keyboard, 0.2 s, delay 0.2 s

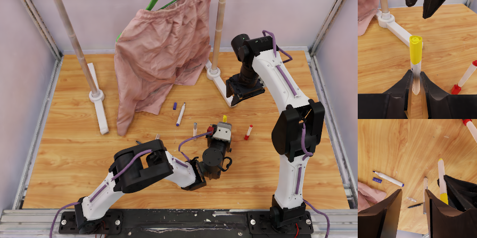R 162 810 548, 1 100 8, 34 7 -94, 34. L 132 873 474, 29 -4 96, 96 -6 -29, 12. Camera 979, -2 86 50, 100 3 0

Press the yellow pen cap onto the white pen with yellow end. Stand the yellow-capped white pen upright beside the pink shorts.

R> x1 L> f2 x12
